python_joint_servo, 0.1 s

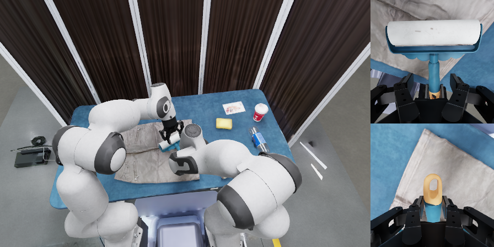R joints 17 -16 13 -166 11 160 125, 340 -76 132, 15 8 -99, -49 87 0, 30. L joints 2 12 -28 -122 -17 117 -90, 418 -25 173, -38 -21 -90, 49 -87 0, 60. Camera -164 -46 1181, 56 -3 -83, -6 -100 0
right.servo_j([0.289, -0.285, 0.222, -2.903, 0.185, 2.789, 2.178])
right.gripper.move(0.030)
left.servo_j([0.034, 0.204, -0.487, -2.134, -0.296, 2.035, -1.575])
left.gripper.move(0.060)

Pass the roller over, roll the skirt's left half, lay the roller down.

right.servo_j([0.274, -0.254, 0.235, -2.880, 0.180, 2.797, 2.184])
right.gripper.move(0.000)
left.servo_j([0.030, 0.224, -0.487, -2.120, -0.301, 2.034, -1.583])
